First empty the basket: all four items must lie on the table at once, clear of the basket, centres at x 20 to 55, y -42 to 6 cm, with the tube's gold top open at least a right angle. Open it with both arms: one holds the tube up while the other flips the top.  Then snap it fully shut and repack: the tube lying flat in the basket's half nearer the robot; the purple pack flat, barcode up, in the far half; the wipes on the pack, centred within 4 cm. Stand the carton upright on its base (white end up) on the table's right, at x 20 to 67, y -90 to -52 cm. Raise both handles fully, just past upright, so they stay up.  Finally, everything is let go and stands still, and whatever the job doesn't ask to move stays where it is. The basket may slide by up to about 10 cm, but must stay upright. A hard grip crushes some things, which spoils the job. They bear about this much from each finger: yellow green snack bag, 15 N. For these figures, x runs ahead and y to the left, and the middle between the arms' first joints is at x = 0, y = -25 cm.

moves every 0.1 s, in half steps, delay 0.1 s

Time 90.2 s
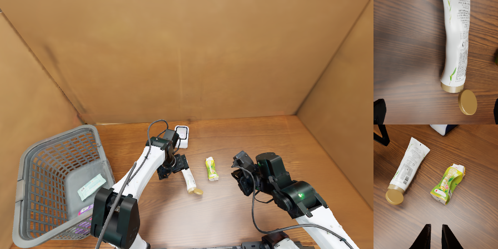C547 R545652324456572554578500563011 L483674337518598510593480531091

L410360502539514522500
L410360500537514524500
L408362496537512524500
L406364494537510524500
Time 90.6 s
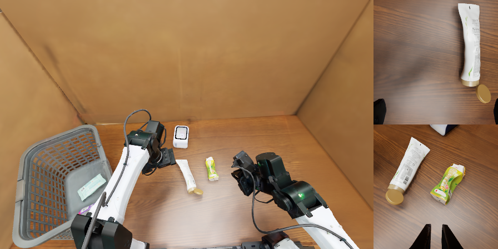C547 R545652324456572554578500563011 L469656335508597521596487525091

L398372487535504522500
L393380485533496522500
L383396478529484517500
L379410474527474513500
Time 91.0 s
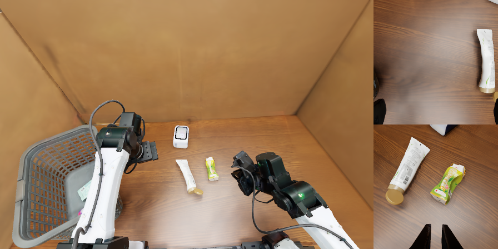C547 R545652324456572554578500563011 L451639334497594533596493528091

L379428470524462507500
L385442469522456503500
L393456467520452499500
L401462469520450495500
